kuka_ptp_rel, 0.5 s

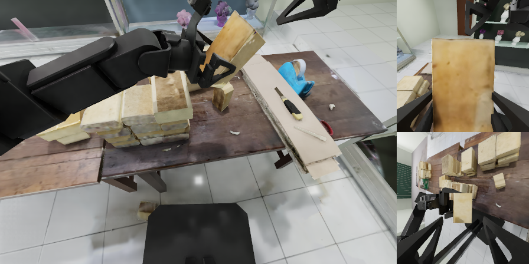R joints -79 45 54 -110 -117 -50 70, 548 -126 430, 16 66 -73, 27 -74 -61, 78. L joints 57 -33 -66 109 67 -3 -29, 537 -44 331, 32 -91 -28, -94 -33 1, 78. Torso joints 59. Base. Camera 215 25 545, 51 -3 -86, -2 -100 2

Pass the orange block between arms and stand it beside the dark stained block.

R: PTP_REL {A1 1.14, A2 -0.92, A3 -0.20, A4 -0.11, A5 0.29, A6 -0.89, A7 -1.37}
R: GRIP(78.3)
L: PTP_REL {A1 0.05, A2 0.00, A3 0.01, A4 0.00, A5 0.00, A6 -0.02, A7 0.00}
L: GRIP(75.6)
